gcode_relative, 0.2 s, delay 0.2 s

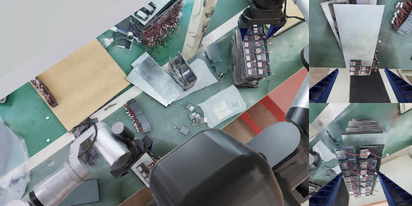R 294 -505 196, -21 14 -97, -55 -84 0, 80. L 197 55 78, -20 -12 -97, 16 -98 9, 103. Camera 148 22 1119, 17 -12 -98, -59 -81 0

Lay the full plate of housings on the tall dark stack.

T1 G91 G1 X0.4 Y-3.3 Z-1.8 A0.0 B-0.1 C0.5 S69.1
T2 G91 G1 X-1.1 Y0.6 Z-1.9 A0.0 B0.0 C-0.9 S103.4
